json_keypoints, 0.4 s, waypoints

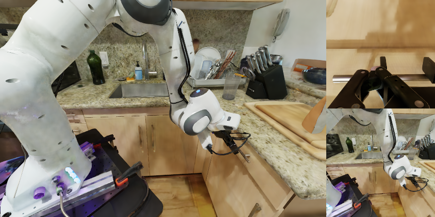R 583 -342 -103, 43 -39 -82, 67 74 0, 59. Camera 26 -439 346, 62 63 -46, 71 -70 0
{"arm": {"points": [531.0, -295.7, -4.5, 556.0, -371.3, -102.6, 609.1, -312.5, -102.4]}}

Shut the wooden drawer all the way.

{"arm": {"points": [546.4, -311.0, -6.5, 574.4, -388.2, -102.7, 626.8, -328.2, -102.6]}}
